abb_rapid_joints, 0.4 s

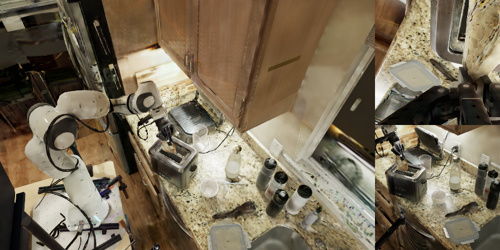R joints 12 -12 12 -132 -32 114 89, 468 87 307, 15 -49 -86, 78 59 -20, 11. Camera 258 -706 1340, 24 63 -74, 93 -36 0
MoveAbsJ [12.3,-11.6,12.1,-132.0,-32.3,113.6,89.3], vmax, fine, tool0;
g_MoveTo 11.3;

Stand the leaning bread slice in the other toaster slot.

MoveAbsJ [11.8,-5.7,12.1,-135.0,-36.9,119.9,96.5], vmax, fine, tool0;
g_MoveTo 11.4;
